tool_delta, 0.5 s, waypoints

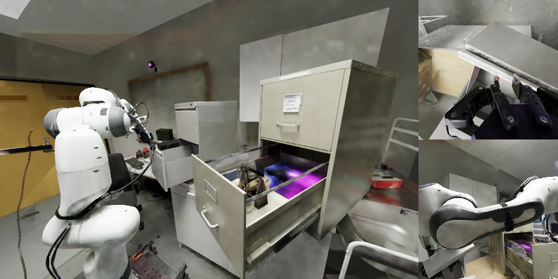R -431 248 940, 44 89 13, -78 30 55, 27. Camera 639, -1 24 97, 100 5 0

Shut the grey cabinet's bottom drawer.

R547521560512482484478
